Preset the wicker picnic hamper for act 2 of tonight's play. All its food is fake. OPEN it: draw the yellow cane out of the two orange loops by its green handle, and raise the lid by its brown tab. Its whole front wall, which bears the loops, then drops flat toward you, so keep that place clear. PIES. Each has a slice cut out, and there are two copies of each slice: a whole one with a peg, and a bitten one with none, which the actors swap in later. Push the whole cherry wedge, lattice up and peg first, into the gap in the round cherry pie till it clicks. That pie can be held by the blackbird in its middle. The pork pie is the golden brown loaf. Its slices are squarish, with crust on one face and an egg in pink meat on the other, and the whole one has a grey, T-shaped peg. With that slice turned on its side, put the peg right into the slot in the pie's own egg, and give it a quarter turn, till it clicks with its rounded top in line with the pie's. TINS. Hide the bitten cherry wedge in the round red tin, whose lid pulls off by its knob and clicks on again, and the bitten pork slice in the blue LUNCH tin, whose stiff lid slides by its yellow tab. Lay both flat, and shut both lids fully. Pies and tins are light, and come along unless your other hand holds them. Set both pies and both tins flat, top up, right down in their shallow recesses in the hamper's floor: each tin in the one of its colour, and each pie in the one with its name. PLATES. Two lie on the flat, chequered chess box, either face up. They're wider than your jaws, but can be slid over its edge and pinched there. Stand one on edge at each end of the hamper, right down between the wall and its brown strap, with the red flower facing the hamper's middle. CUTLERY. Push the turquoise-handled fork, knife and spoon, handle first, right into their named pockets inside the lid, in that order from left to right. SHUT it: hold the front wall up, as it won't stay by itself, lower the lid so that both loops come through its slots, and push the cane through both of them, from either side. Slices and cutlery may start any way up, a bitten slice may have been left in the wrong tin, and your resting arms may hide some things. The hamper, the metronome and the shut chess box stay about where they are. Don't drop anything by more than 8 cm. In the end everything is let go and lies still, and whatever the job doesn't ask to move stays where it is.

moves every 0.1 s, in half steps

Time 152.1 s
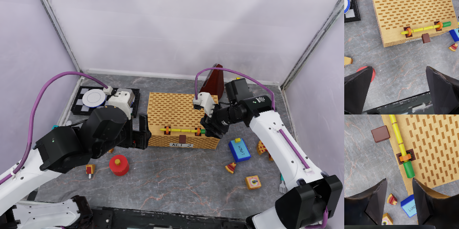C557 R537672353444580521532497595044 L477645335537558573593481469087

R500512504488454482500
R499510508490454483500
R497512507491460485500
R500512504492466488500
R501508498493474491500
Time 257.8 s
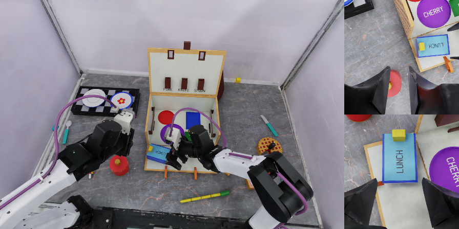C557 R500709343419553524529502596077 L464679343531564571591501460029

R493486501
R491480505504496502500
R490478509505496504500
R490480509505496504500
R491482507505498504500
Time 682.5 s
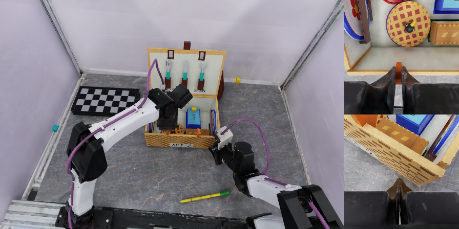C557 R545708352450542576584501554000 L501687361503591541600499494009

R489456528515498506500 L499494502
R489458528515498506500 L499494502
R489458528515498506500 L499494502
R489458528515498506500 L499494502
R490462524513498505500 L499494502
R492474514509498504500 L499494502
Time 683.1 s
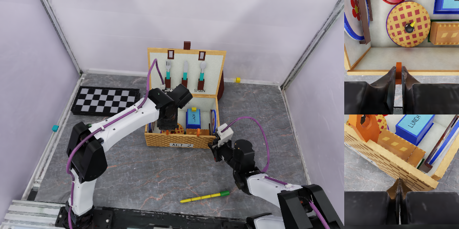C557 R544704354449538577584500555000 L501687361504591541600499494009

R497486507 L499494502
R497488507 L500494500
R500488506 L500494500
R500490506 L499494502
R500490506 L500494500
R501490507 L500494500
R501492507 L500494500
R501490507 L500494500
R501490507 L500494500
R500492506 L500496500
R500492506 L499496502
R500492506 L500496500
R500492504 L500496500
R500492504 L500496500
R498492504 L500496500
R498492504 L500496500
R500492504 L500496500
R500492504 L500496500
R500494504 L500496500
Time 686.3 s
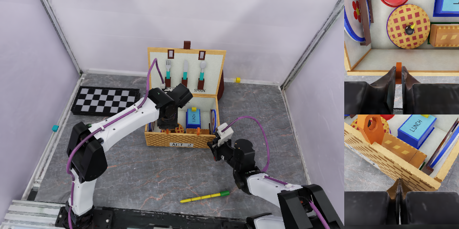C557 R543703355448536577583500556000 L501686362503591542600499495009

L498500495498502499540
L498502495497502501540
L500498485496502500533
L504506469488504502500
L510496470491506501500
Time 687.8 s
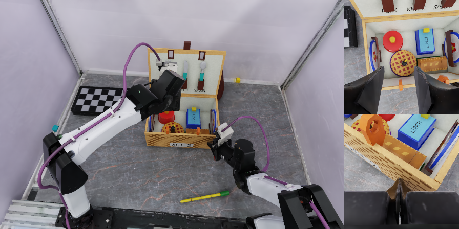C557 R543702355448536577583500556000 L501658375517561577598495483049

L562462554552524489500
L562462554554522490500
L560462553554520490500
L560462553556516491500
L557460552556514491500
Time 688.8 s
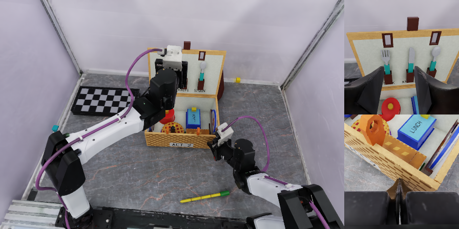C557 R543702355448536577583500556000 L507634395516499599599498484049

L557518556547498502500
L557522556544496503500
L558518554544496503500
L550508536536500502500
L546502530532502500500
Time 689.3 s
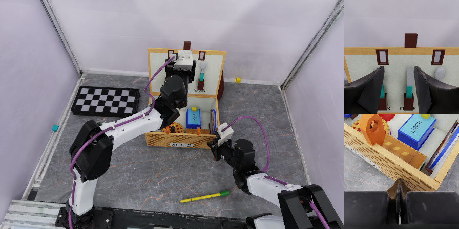C557 R543702355448536577583500556000 L512636405506479598600500494049

L541502526528502501500
L544506529525504502500
L544524529519506506500
L542540528511508511500
L539540527508510512500
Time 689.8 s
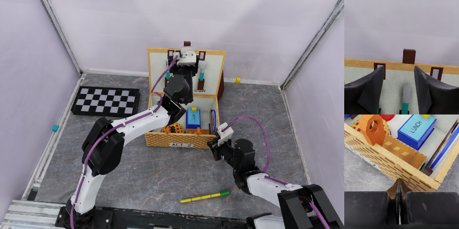C557 R543702355448536577583500556000 L514630409499469595600496499049

L537536526508510512500
L537538526506512511500
L539542527505514513500
L540548523503514514500
L542552519502516516500
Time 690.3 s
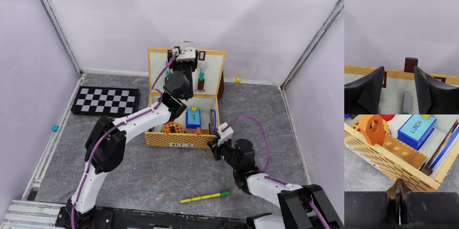C557 R543702355448536577583500556000 L513628412497466594600494501049

L545554517502516516500
L547558513499516517500
L548558514499516517500
L547558513499516517500
L545552512502516516500
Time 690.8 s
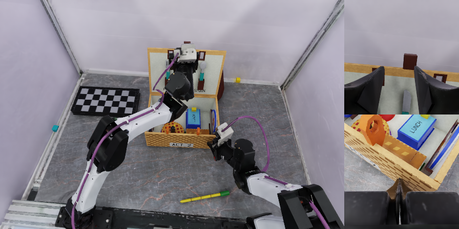C557 R543702355448536577583500556000 L515632414498467595600497501049

L536532506504516512500
L525508497506514507500
L514490493506510502500
L507492494504506500500
L502494496
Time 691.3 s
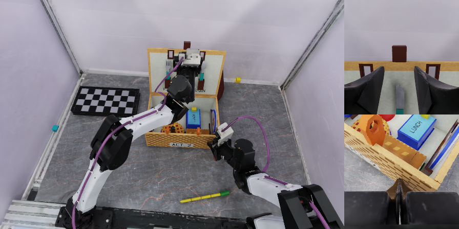C557 R543702355448536577583500556000 L519635414506466594600501495049

L499494497
L497494497
L497494497
L497496497
L496492498
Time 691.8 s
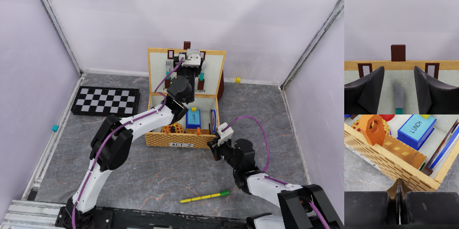C557 R543702355448536577583500556000 L519636414506466594600502494049

L496492498
L496494498
L496494498
L497492497
L497492503
L496492509500500500500
L495486522
L499482530
L499482530
L501494533
L510518534496502505500
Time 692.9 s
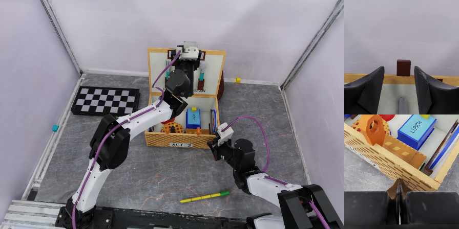C557 R543702355448536577583500556000 L517628416504463593600499496049

L517528537493504506500
L517530537493504506500
L519534538493504506500
L517534537494504504500
L518534536494504504500
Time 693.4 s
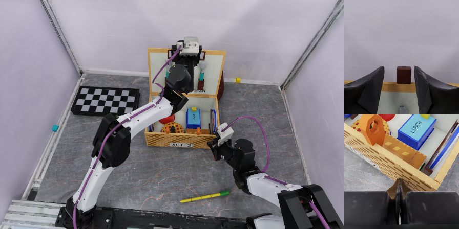C557 R543702355448536577583500556000 L517627420503464593600500496049

L516534528494504504500
L516536524494504504500
L516534520497504503500
L516532520497504503500
L516532520497504503500
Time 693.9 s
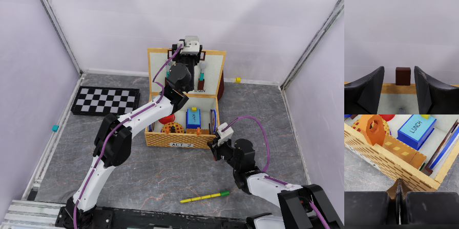C557 R543702355448536577583500556000 L518628421504464593600500496049

L512530518497504503500
L508522512
L502508505
L500494500
L499494497
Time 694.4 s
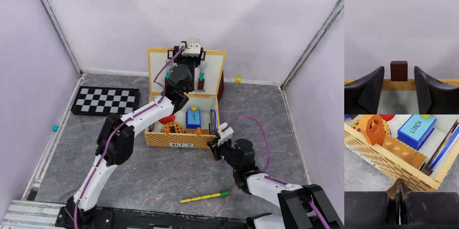C557 R543702355448536577583500556000 L519632423506466594600502494049

L499494497
L499496497
L499494497
L499494497
L499494497
L498496499
L498496499
L499496497
L499492497501500498489
L500488496501500498489
L500488496501500498491
L500490496
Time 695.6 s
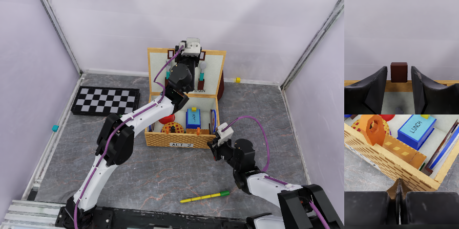C557 R543702355448536577583500556000 L519631423506466594600502494039

L500494496
L502494496
L500494496
L502494496
L502496496
L499496497
L499496497
L496496498
L499494497
L496494498
L496494498
L496494498
L496494498
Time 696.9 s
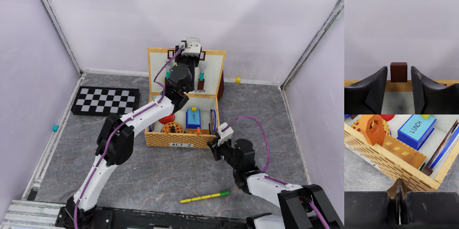C557 R543702355448536577583500556000 L519632423506466594600502494039

L497494497500500500462
L496494498500500500462
L496494498500500500476
L496494498500498500476
L497494497500500500475
L497494497
L496494498
L496496498
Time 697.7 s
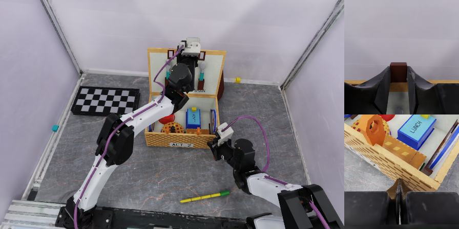C557 R543702355448536577583500556000 L519632423506466594600502494026

L499494497
L499496497
L499496497
L498496499
L498496499
L498496499
L499496497
L499496497
L498496499
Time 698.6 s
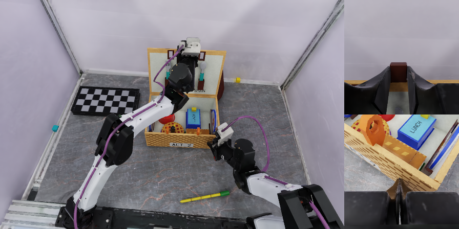C557 R543702355448536577583500556000 L519632423507467594600502494026

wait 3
L502496490
L501496481499500497490
L499494456494498500490
L490492440487496499490
L490496420484496498490
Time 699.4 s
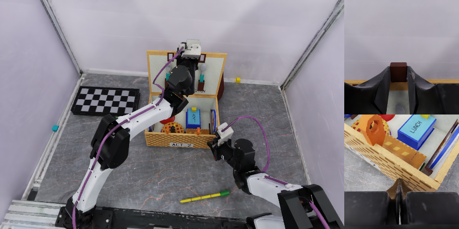C557 R543702355448536577583500556000 L519630416507470595600502493026

L488500413481494499490
L489504426483494499490
L489510428483494499490
L489514426483496499490
L488514430485496500490
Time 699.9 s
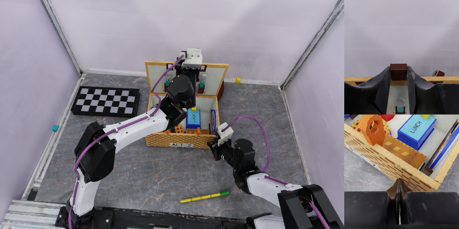C557 R543702355448536577583500556000 L518630399507479597600502493026

L488520426483494499490
L488526426483494499490
L490526431486494498490
L489532428483494499490
L489538426483492499490
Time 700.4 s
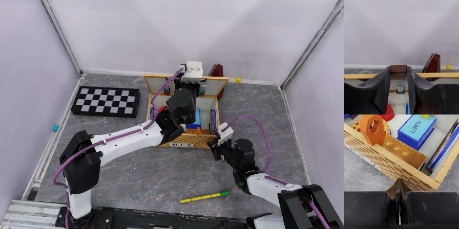C557 R543702355448536577583500556000 L517634385508487599600502492026

L489538433484492498490
L490546431484492498490
L490550431484492498490
L490550435484492498490
L490558435484492498490
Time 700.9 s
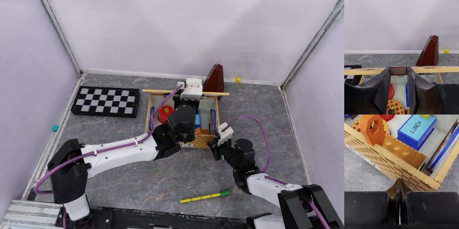C557 R543702355448536577583500556000 L517641372509496600600503491026

L489564437482492497490
L490564442484492498490
L490570442483490495490
L491576444483490493490
L490570450486488492490
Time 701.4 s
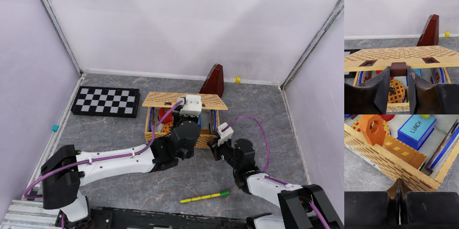C557 R543702355448536577583500556000 L516651362510505599599504490026

L491576453485490494490
L493574458487490495490
L494566463488492497490
L496564468490492498490
L496560472491492501490
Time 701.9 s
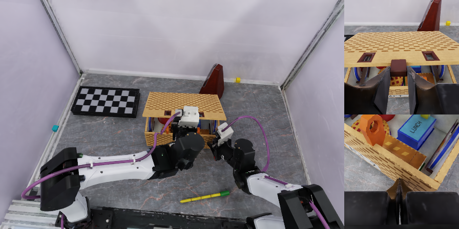C557 R543702355448536577583500556000 L516661355509513599600500491026

L495558474493494501490
L497556477493494501490
L496554479493494501490
L497550481495492502490
L497548481495492502490
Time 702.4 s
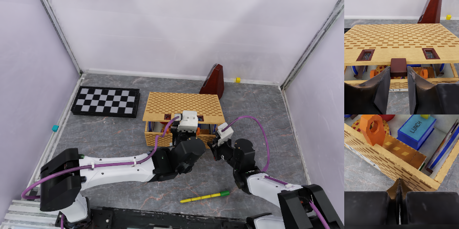C557 R543702355448536577583500556000 L516665353510515598600499490026

L497550481494492504490
L497552481494492504490
L496552483496492505490
L498548484496492505490
L497546486498492506490
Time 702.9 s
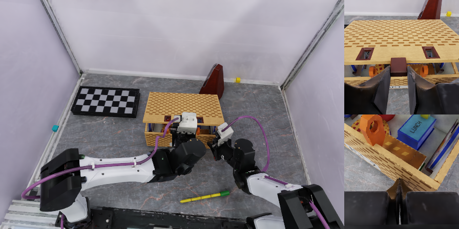C557 R543702355448536577583500556000 L516667353510517598599498490026

L496542488498492506490
L496540488498492506490
L496540488498492506490
L496540488500492506490
L498538488500492506490
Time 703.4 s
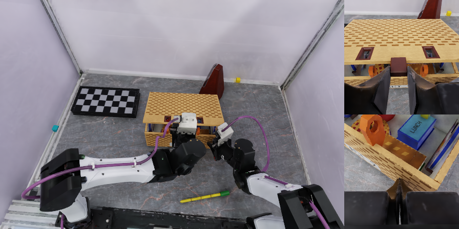C557 R543702355448536577583500556000 L516668352510518598599498490026

L496538488500492506490
L498538488500492506490
L498536490500492506490
L498538490500492506490
L498538488500492506490
L498536488500492506490
L498536488500492506490
L498536488500492506490
L498538490500492506490
L498536488500492506490
L498536490500492506490
L498534490500492506490
L498534490500492506490
L498532490500492506490
L498532490500492506490
L498532490500492506490
L497532492500492506490
L497532492500492506490
L498532490500492506490
L497532492500492506490
L497530492500492506490
L497530492500492506490
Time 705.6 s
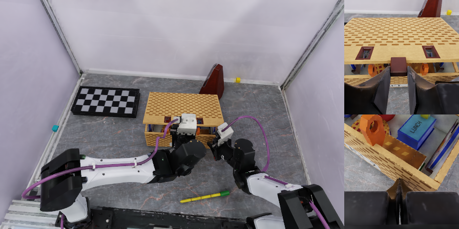C557 R543702355448536577583500556000 L516668352510518598599498490026

L497530492500492506490
L497530492500492506490
R500502500 L499522493502492505490
L498514495504492506490
L499518493504492506490
L499520491504492506490
L500532489502492505490
L499542487500492504490
L500552485498492506490
L500560485496492505490
L500564485496492505490
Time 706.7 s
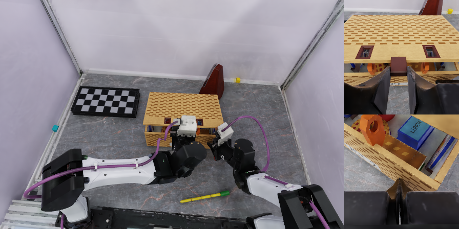C557 R543702355448536577583500556000 L516671351510519598600498491026

L500570485493494506490
L502574486493494506490
L501576487492494508490
L500578489491496507490
L501578492491496507490
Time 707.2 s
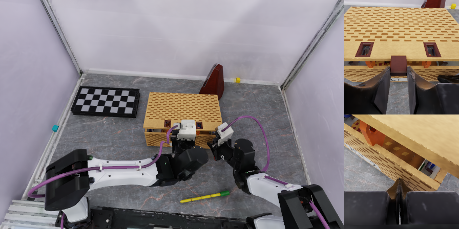C557 R543702355448536577583500556000 L516676350508520598600497492026

L500572494492496508490
L500572496492498508490
L499572497492498508490
L500572500492498508490
L499566502492496508490
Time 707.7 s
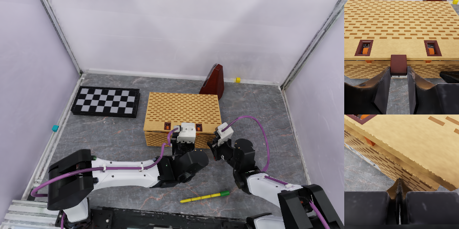C557 R543702355448536577583500556000 L516679349508522597600498492026

L499566502493496506490
L498568504493496506490
L498566504493496506490
L498560504493496506490
L500554504493498506490
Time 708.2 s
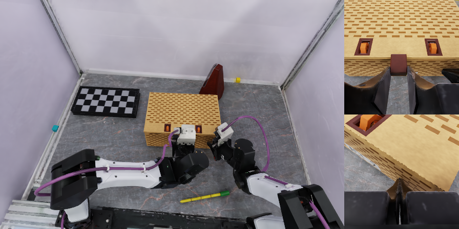C557 R543702355448536577583500556000 L516682348508523597600498493026

L500550504496498505490
L500548504496498505490
L501548503496498505490
L500542504496498505490
L500528504
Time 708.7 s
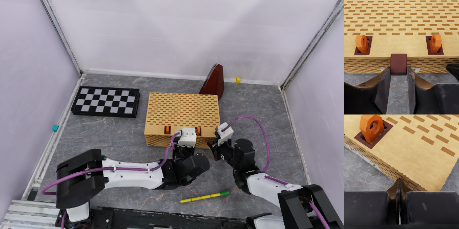C557 R543702355448536577583500556000 L516688348506525597600500493026

L500510504
L500504504
L500504504
L500504504
L500504504
L500504504
L500504504
L500502504
L500504504
L500502504
L500502504
R498504490498500499540 L500504504497500501525
R495506481498498499540 L498504504497500501525
R499512461495498496537 L495500481498500504524
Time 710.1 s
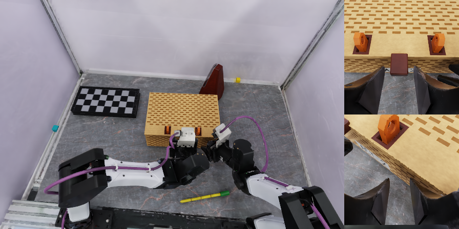C557 R540702352443536574580503561036 L515689349506526596600499494047

R524522453493506491508 L492486451501500507500
R539528436490502483500 L494474430501502507500
R553546420480496474500 L495462422503502508500
R566572408468488467500 L493448432507500505500
R573594398457482463500 L492436447510498502500
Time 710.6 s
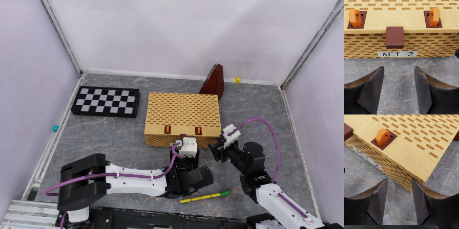C557 R548692350448531580582490557042 L517692339508529595600499492049

R546606404454480470500 L487438464510496502500
R534602402451472471500 L484440470509498504500
R526598396449466472500 L485442474509498504500
R535590389448462470500 L485444479511498505500
R540582382448462470500 L490444483512498503500
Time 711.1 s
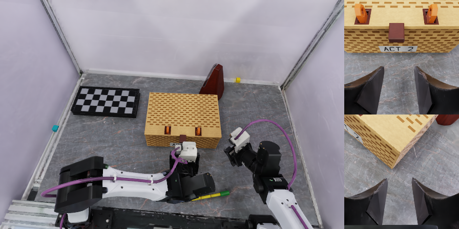C557 R562692345455545577576475559043 L516691335507530595600499493049

R531584374444456473500 L490446487512500503500
R503592382444460483500 L490446492511500505500
R498590380443458487500 L493446491511500505500
R493588376443454487500 L491448490511500505500
R501578373443452485500 L492452492509500504500
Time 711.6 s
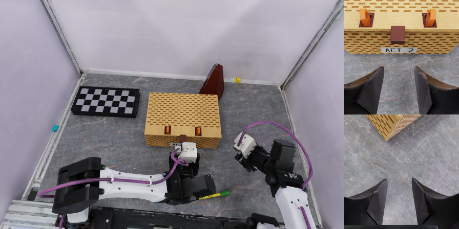C557 R572693339458561568563465570043 L516688334506528596600499494049

R497572371443450485500 L493466497507500503500
R484574366440446488500 L493486501504500506500
R470576364438444492500 L497502501501500507500
R463572365438444492500 L500508500
R452572365440446494500 L503508499
